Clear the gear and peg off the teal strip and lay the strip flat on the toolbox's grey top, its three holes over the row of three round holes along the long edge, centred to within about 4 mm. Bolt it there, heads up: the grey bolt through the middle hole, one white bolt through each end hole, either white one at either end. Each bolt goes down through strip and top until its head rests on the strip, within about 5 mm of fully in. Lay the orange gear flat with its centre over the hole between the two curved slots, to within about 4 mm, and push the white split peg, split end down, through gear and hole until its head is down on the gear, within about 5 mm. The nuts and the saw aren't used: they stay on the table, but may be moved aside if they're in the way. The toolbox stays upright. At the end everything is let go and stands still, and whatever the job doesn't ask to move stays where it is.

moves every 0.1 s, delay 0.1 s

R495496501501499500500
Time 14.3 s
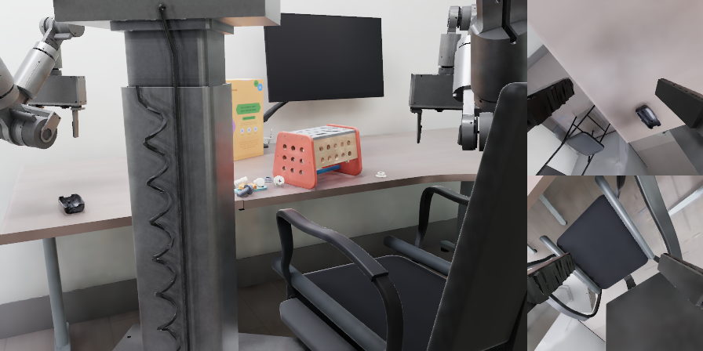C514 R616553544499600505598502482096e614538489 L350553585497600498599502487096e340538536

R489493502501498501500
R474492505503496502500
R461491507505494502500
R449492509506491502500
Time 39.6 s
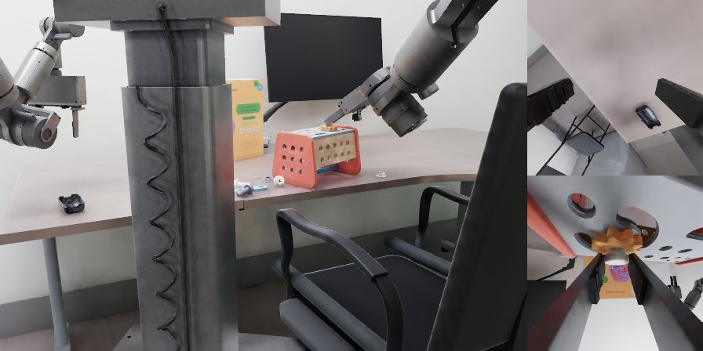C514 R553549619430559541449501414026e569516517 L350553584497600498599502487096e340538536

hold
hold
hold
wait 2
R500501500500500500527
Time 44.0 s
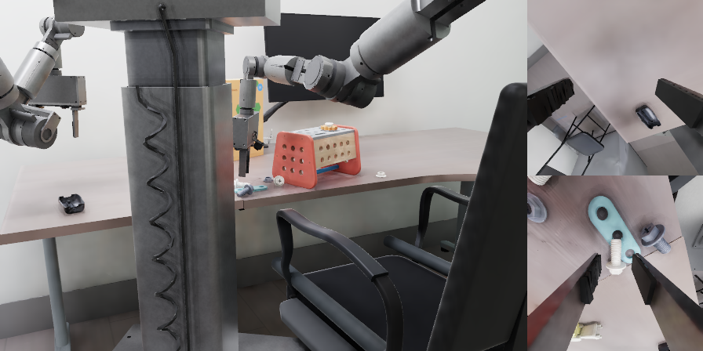C514 R486582575493600502484501401028e535509506 L350553584497600498599502487096e340538536

R498518499
R499516500
R500513500
R500509500
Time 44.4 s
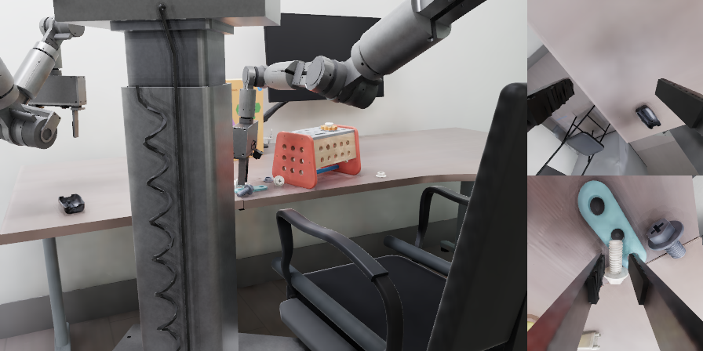C514 R485589575492600502484500401026e536509507 L350553584497600498599502487096e340538536

R500506500e505500505
R500502500e505500505
R502501501
hold
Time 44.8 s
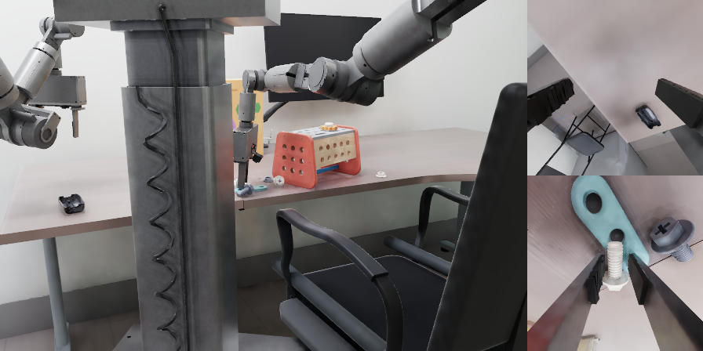C514 R485590574492600502484500401026e537509507 L350553584497600498599502487096e340538536

hold
hold
R500500500500500500473
R500500500500500500473
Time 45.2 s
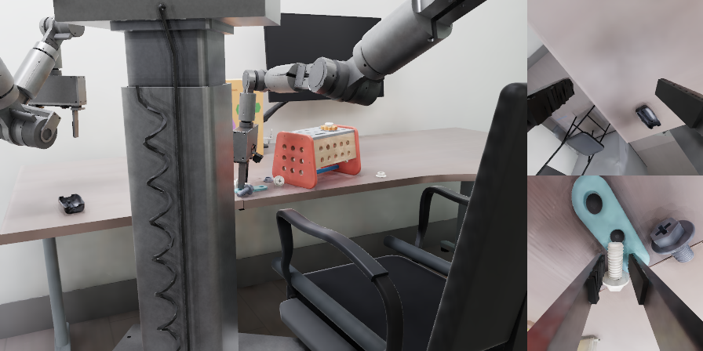C514 R485590574492600502484500401004e537510507 L350553584497600498599502487096e340538536

hold
hold
hold
hold
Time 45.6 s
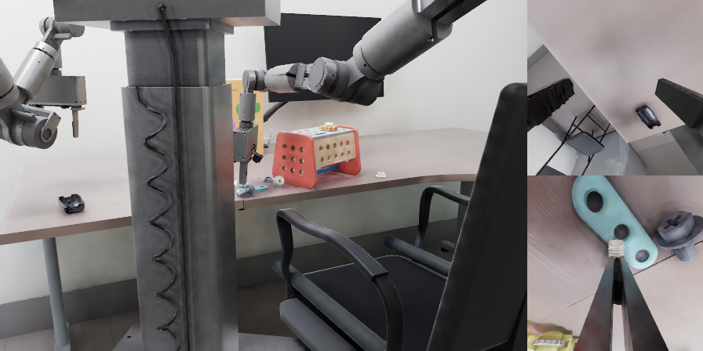C514 R485590574492600502484500401000e537510507 L350553584497600498599502487096e340538536

hold
hold
R500491500500499500500
R499483500500497500500
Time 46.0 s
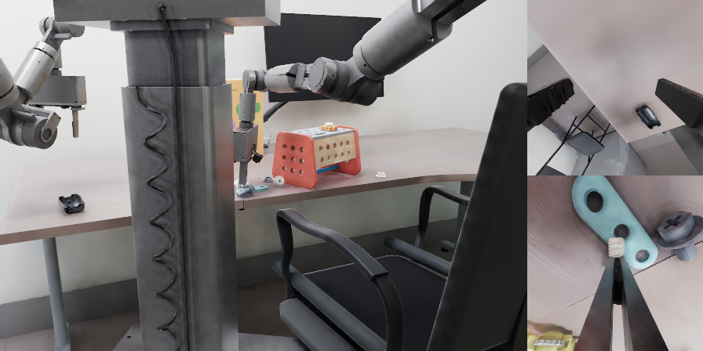C514 R486589574493600501484500401000e537510507 L350553584497600498599502487096e340538536

R494481497501485501500
R491481494501474503500
R488490491502465504500
R487498490504458504500
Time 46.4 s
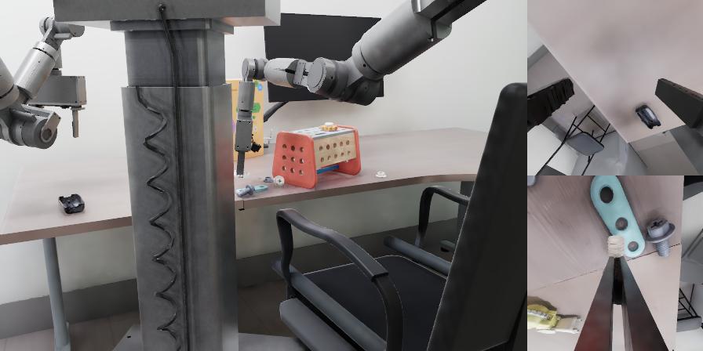C514 R482582572488599500522502402000e537510506 L350553584497600498599502487096e340538536

R487501489504457504500
R487502490505458504500
R487502490506459504500
R487502490506460505500e507506502
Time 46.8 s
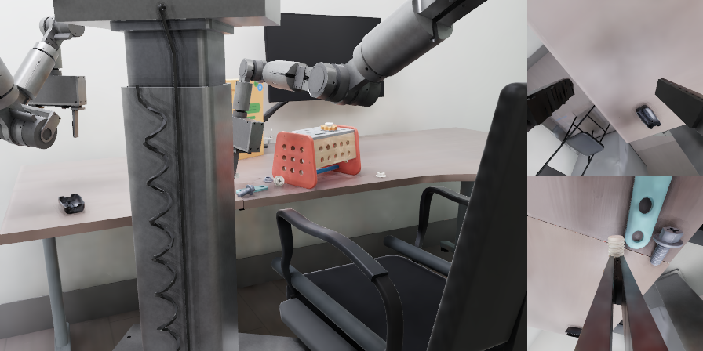C514 R476582568483598498577512437000e538512505 L350553584497600498599502487096e340538536

R488502491505464505500e508505503
R492502493506467503500
R491502493506471503500
R492503493505474503500
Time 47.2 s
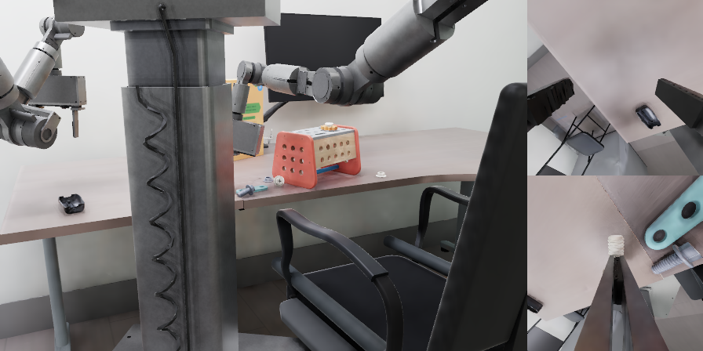C514 R471583564478597496597521485000e540514505 L350553584497600498599502487096e340538536

R493505494504478503500
R494507495504481503500
R496510496503486502500
R498513498502491501500
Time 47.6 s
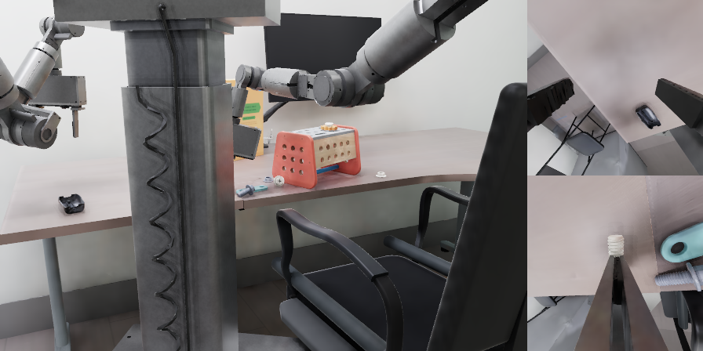C514 R468586562475597495596525514000e540515505 L350553584497600498599502487096e340538536

R499511499501495501500
R500508499
R500504499
Re503500504
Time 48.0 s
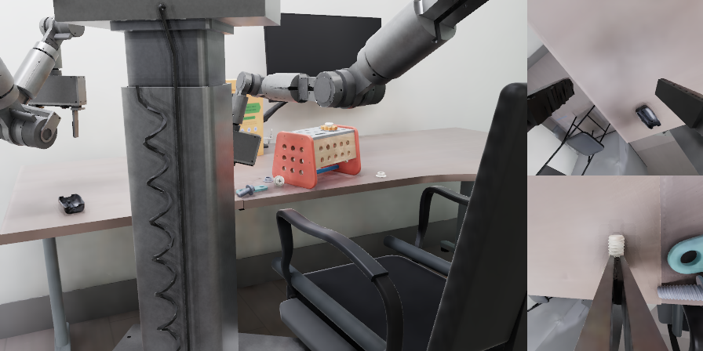C514 R468589562475597495595526519000e541516505 L350553584497600498599502487096e340538536

Re503499504
hold
hold
hold
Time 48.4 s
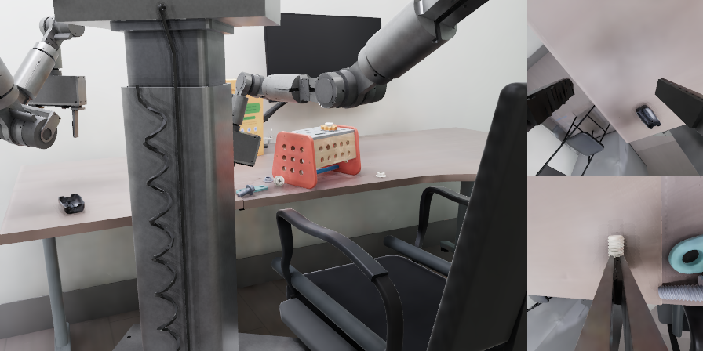C514 R468589562475597495595526518000e541516505 L350553584497600498599502487096e340538536

hold
hold
hold
hold
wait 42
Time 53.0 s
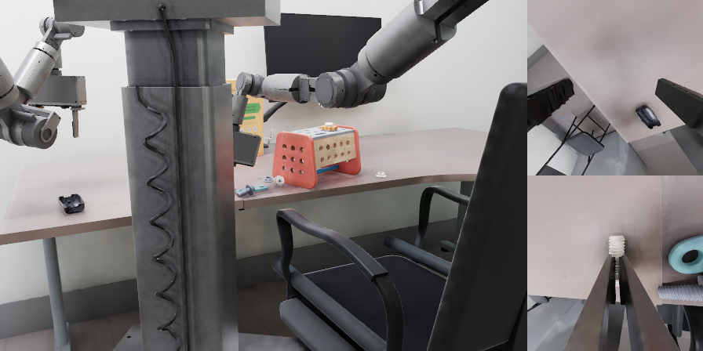C514 R468589561474597495595526519010e541516505 L350553584497600498599502487096e340538536

R500500500500500500490
R500500500500500500489
R500500500500500500489
R500500500500500500540
R500500500500500500540
R500500500500500500527
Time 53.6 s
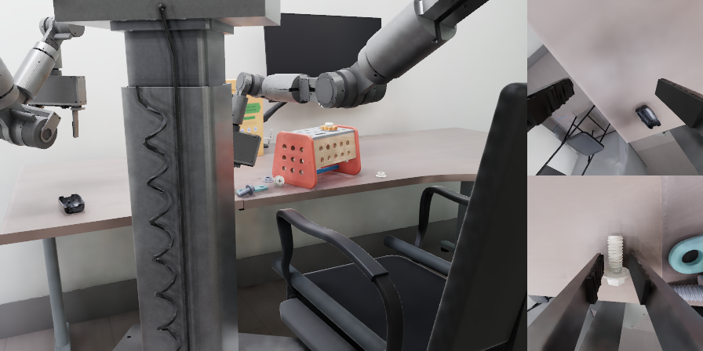C514 R468589561474597495595526519051e541516505 L350553584497600498599502487096e340538536

R500500500500500500505
hold
hold
hold
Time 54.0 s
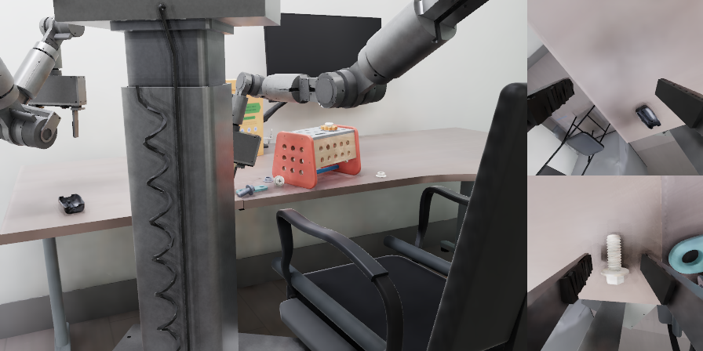C514 R468589561474597495595526519055e541516505 L350553584497600498599502487096e340538536

hold
R501496500
R501491501
R503485502499503499500
R506479503499506498500
R511482506498513496500
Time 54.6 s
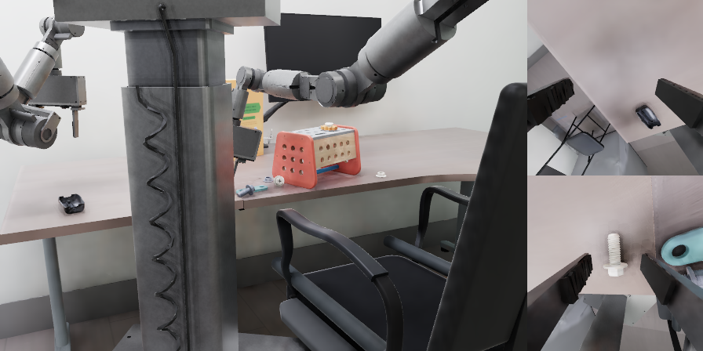C514 R470583562476597495596525514055e542515506 L350553584497600498599502487096e340538536

R516487508497520494500
R520491510496526493500
R523494511496530492500
R525495512497533492500
